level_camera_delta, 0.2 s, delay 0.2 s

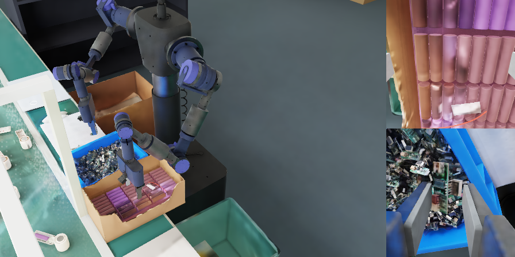R -477 1135 1392, 15 97 -18, -14 20 97, 24. L -253 1188 1063, 0 100 -3, -61 3 80, 90. Camera 1324, 0 63 78, 100 0 0

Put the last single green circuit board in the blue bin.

R507514473498507496495 L498500501
